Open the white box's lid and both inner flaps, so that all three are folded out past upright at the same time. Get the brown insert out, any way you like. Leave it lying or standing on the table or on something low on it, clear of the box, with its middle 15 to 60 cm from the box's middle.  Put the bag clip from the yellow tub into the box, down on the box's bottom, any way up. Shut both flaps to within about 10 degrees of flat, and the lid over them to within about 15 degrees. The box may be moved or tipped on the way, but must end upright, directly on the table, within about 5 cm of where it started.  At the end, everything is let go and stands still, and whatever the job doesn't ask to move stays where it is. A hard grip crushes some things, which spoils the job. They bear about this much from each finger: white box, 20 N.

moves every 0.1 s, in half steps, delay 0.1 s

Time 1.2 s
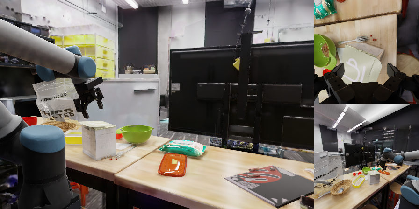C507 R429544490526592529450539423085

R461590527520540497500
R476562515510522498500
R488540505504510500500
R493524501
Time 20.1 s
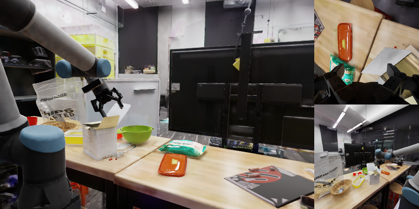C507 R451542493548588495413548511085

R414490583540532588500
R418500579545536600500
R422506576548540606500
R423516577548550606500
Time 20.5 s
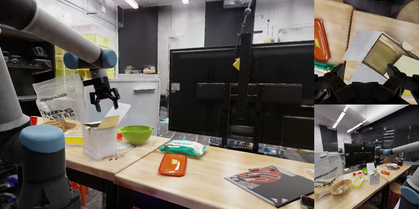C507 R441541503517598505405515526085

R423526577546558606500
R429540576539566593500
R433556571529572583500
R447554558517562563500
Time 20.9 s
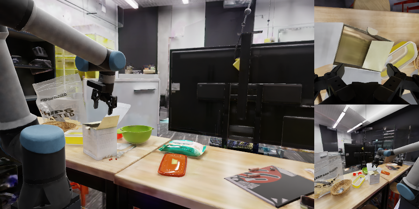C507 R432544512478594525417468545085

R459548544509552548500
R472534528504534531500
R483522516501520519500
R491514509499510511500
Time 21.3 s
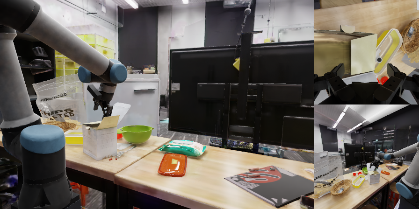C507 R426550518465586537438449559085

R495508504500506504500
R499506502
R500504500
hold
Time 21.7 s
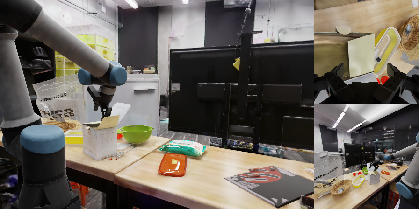C507 R425551519464585539441447561085

hold
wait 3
R499504502
R496508503
R493520505
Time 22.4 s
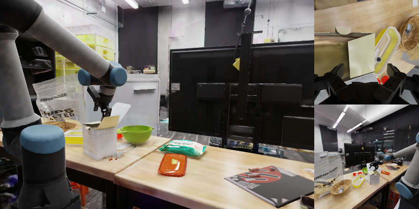C507 R425551519464585539442447562085

R490528506500498500500
R485528512503498504500
R481524515504498505500
R480512517510498512500
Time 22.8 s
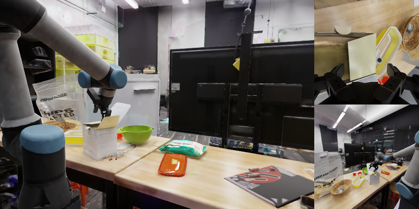C507 R425554519463585539442447561085

R479500518517498516500
R483486516516498517500
R486476513517500516500
R487464511512500511500
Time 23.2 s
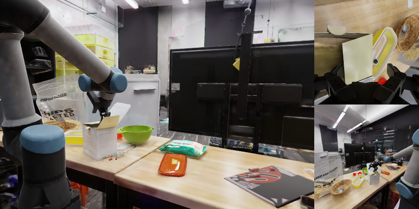C507 R422555521459580543445441558085

R487454511508500506500
R482444518504500505500
R475434525
R462430539
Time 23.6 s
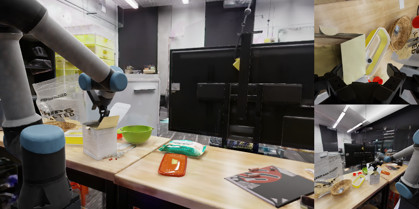C507 R421550523456577546447436556085

R451428551
R436442566
R427454575
R426476576
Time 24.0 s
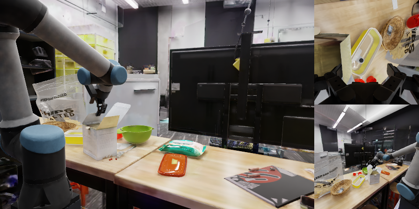C507 R416543528455577546448436556085

R430492574
R443502558
R456506545
R471504530
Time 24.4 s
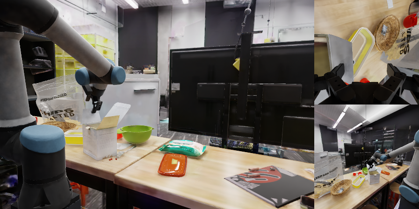C507 R408541537455577546448436556085

R484502518
R490500511
R495498506
R498496504
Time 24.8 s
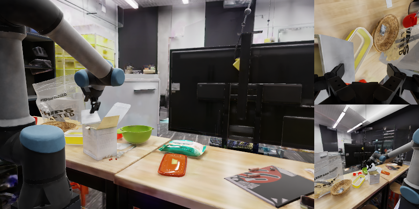C507 R405542539455577546448436556085

R498496504
R499496502
hold
hold
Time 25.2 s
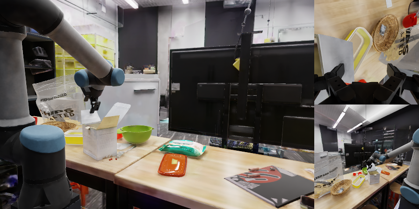C507 R405542540455577546447436556085

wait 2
R512492486502500501460
R525484475504500502460
R553466442508500506460
R579450413511500510490
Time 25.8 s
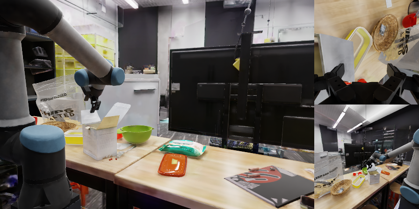C507 R406541539455576547447435555081

R605444390517500516460
R623442377521500520470
R635450372527500526485
R644458372530500529487
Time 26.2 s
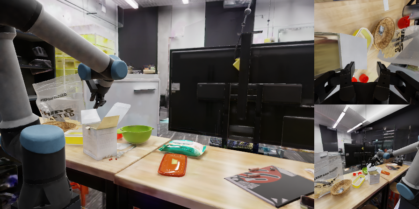C507 R418535527451571550451430551043

R649464375536500530491
R653468379540500532500
R656484408559492522500
R660498435577486513500
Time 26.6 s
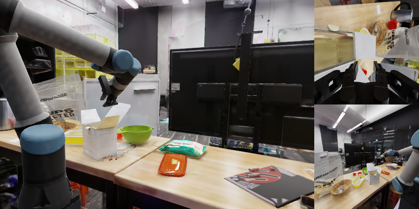C507 R436531512442558558459418541032

R650518472593480499500
R645534499605476489500
R629552518612474480500
R617568527620474473500
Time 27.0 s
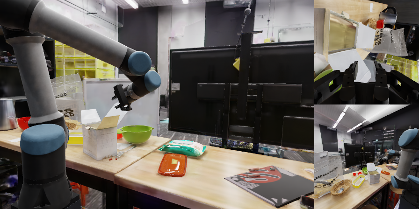C507 R451531507436537567460409512032

R587586528619478467500
R559600524616482464500
R539596520603488468500
R521588516587494471500
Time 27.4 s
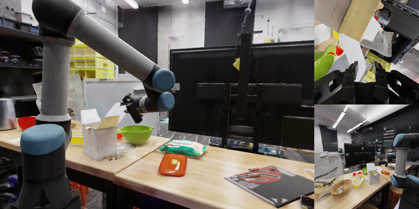C507 R461538509431516571453416474032

R512568511565498480500
R506546505543500486500
R503526504524500492500
R502514501511500497500
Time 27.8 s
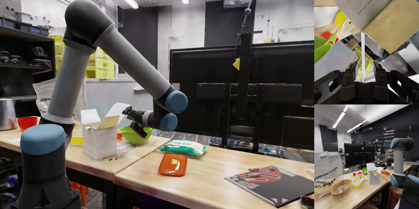C507 R463546510431502572447432450032

R502506501
hold
hold
hold
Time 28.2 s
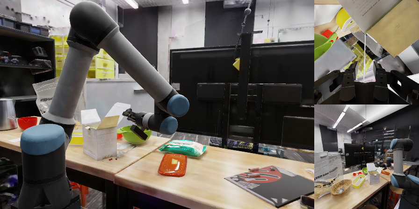C507 R463547511430500572446434448032

hold
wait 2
R494500508
R485500515
R471500530
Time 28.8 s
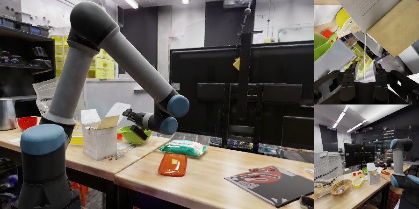C507 R463547511431500572446434448032

R458500546499500502500
R445502557
R439502565496500503500
R437502564
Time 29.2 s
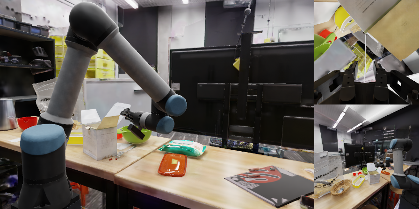C507 R459548516431500572446433448032

R439500561
R450500548497500501500
R460500538
R474500525
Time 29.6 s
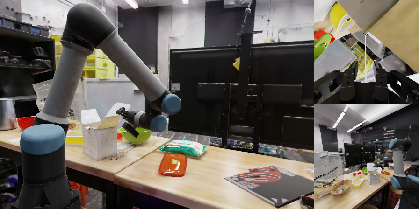C507 R452548523431500572447432449032

R484500514
R492498507
R494498503
hold
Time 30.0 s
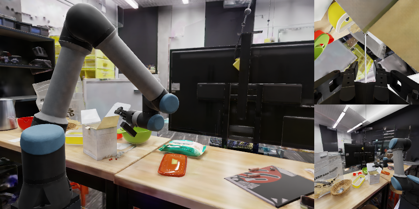C507 R450548525431500572447432449032

hold
hold
hold
hold
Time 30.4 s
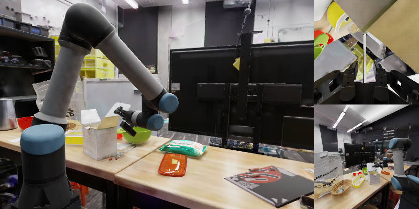C507 R449548526431500572447432449032

hold
R503502499499500502471
R503502499499500502471
R503502499499500502471
hold
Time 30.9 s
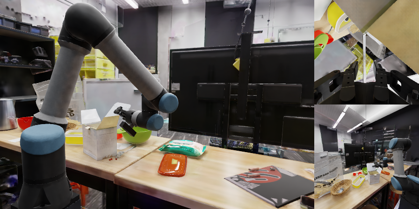C507 R449548526431500572447432449028

R503500499500502500479
R502500501500502500494
hold
hold
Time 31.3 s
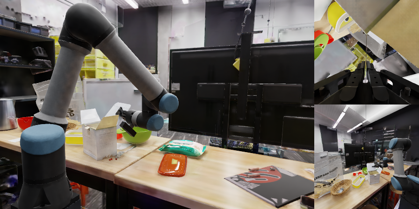C507 R449548525431500572447432450004

hold
hold
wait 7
R502502501493498510496
R504504502484498517496
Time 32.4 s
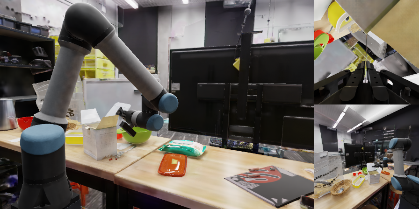C507 R449548526431500573447432450004

R504510502467498537496
R504514502450500553496
R496518495438500567496
R489522490429500576496
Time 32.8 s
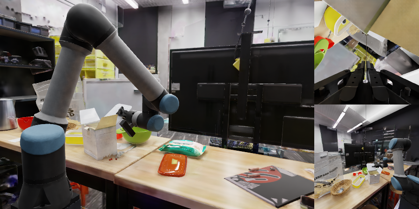C507 R450548526431500572456420458004

R478524477424500580496
R467524467421500583496
R464520456420500584496
R462516448420500584496
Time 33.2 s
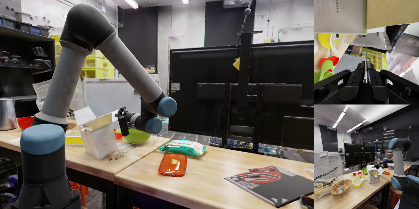C507 R447551524431500572485402486004

R470508446424500580496
R477500445429500576496
R484496453443500561496
R490494463455500547496
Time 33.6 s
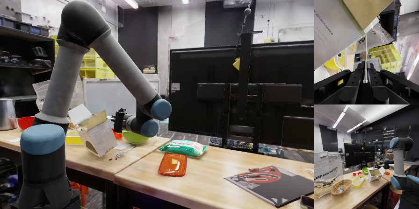C507 R444552517431500572519403518004

R495496475471500530496
R497498485482500518496
R498500490491500509496
R500500496
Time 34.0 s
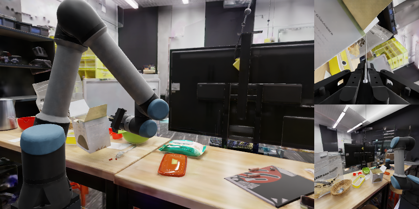C507 R443552514431500572533411531004

hold
hold
hold
hold
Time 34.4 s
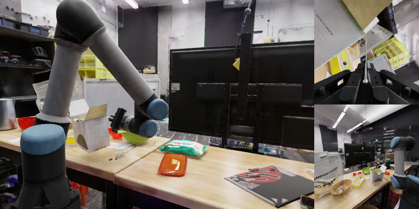C507 R443552514431500572534412533004

R514504494491498509496
R531510489483496516496
R568522474462490534496
R601532462444486552496
R629540452428482564496
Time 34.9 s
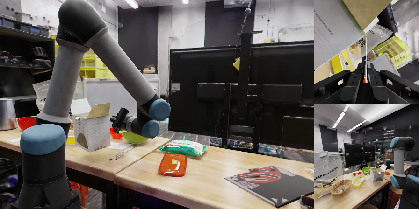C507 R446552512430501571539417539004

R646546445418480575496
R644552440410480577496
R640558435407482578496
R622564431403484578496
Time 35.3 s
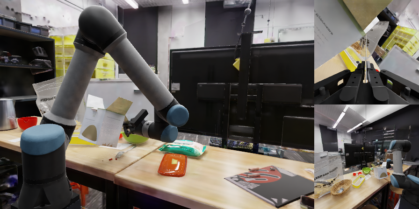C507 R462557506424501565555448565004

R608570428400488574496
R592574424397490572496
R580578420396492570496
R563576422393494566496
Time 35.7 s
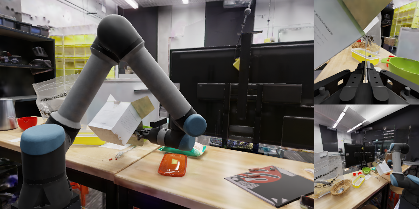C507 R475565497420502560560497580004

R551576425392498563496
R529570432390502560496
R511564440387506556496
R497562449385510551496
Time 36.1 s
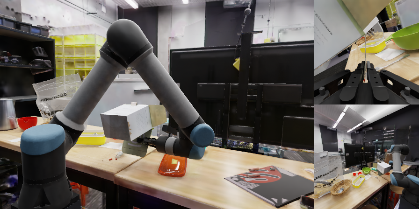C507 R482574488418507556552547571004

R486560457385514548496
R484548467395516545496
R483536473404516540496
R486520484429514533496
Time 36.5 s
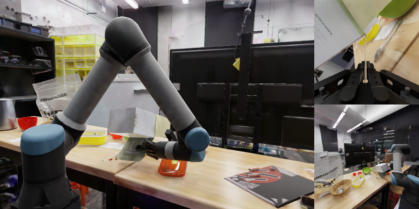C507 R481581483418516555541583537004

R489510490449510525496
R494504495469506516496
R496500498482504509496
R498500499491502504496
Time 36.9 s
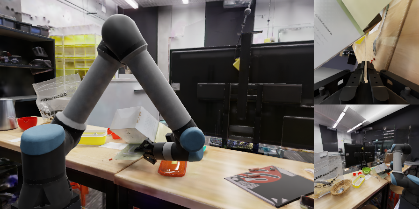C507 R479583481418520554532594513004

hold
hold
hold
hold
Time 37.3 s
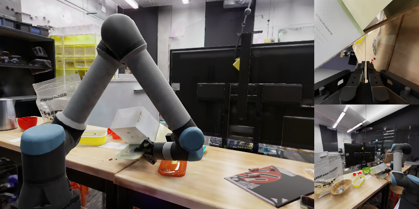C507 R479583481418520554530595510004

hold
R499502497
R498502495
R495506488
R493510483497500501496
R488508471
R484508462
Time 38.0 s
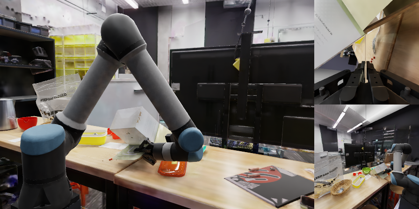C507 R478583480419521554530595510004

R481504454500500500496
R478502448503500499496
R475498444507500499496
R472496442510498498496
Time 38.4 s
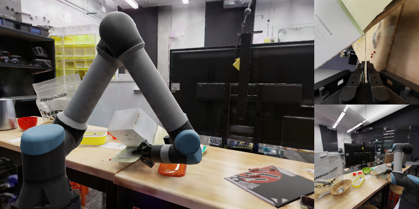C507 R476584475418521554530595509004

R468492440513498498496
R466488439516498499496
R464478439522496498496
R464470440526496498496
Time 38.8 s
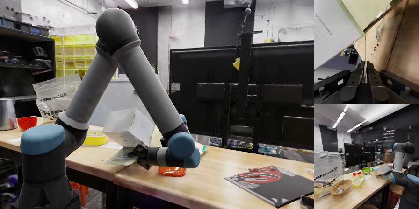C507 R473583468418519555531594514004

R468458449531496496496
R472450458534496495496
R480454469530496495496
R484460478525496495496
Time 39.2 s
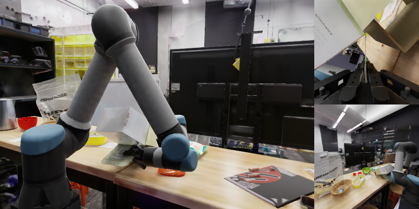C507 R469579461418514555532591525004

R490472485517498498496
R493482492510498498496
R496490495505500498496
R498494499
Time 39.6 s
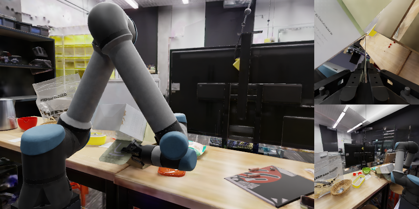C507 R468575459417511555533588533004

hold
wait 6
R506484510505498498496
R512468520512498495496
R530428543523496490496
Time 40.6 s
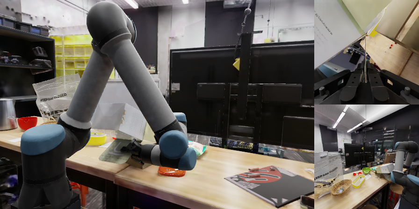C507 R468574459417510555534588534004

R545392564533496484496
R543368590550496474496
R538354613561496466496
R498380630577498457496
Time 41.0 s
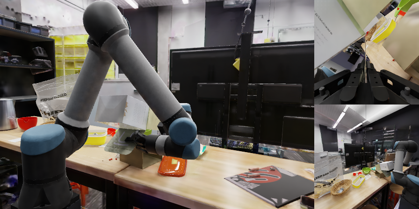C507 R472563466417508555538580546004

R460412642588500449496
R423446647598500443496
R400470648602502438496
R392484642604502435496
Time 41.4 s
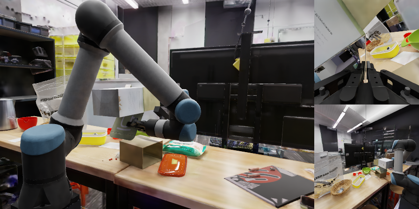C507 R469551482418504558551551569004

R390492632604502435496
R395492619603502432496
R401492608602502429496
R407492596601502428496
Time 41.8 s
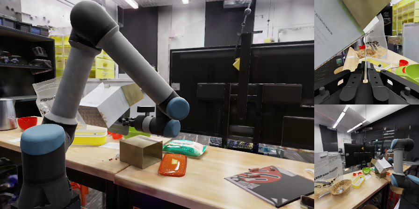C507 R457550499420501560560502580004

R412490587600504426496
R417490581598504425496
R419490577598504425496
R428500568598504425496
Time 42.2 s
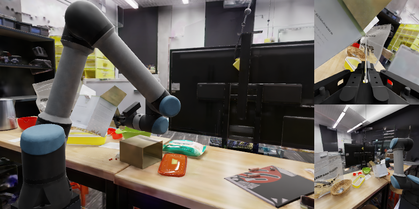C507 R446549510421500561554452569004

R435508563598502425496
R454528546592502428496
R468546531584500434496
R481550519562500451496
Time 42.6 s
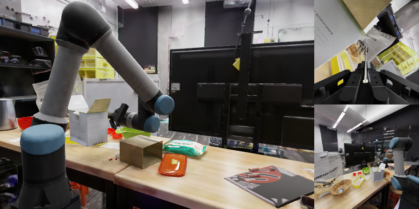C507 R439549517422500562533415541004

R490550511539500469496
R493540505521500482496
R496530503509500491496
R497520501
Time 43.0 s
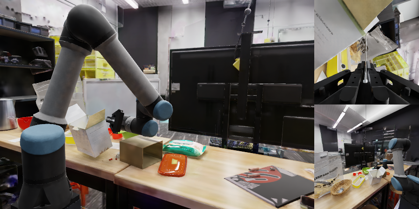C507 R437554519422500563519404523004

R497512501
R497508501
R497506501
R497504501
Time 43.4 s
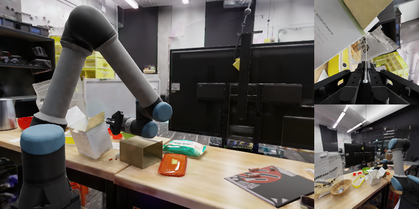C507 R437556519422500563517404522004

hold
hold
hold
hold
R504498505507500495514
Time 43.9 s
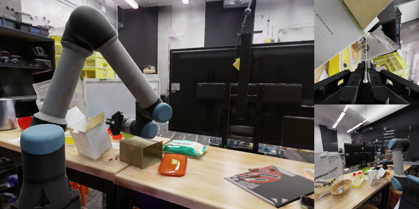C507 R437557519422500563517404522004

R510496512514500491511
R519492524529500479511
R529488535542500468511
R537486546558500454507
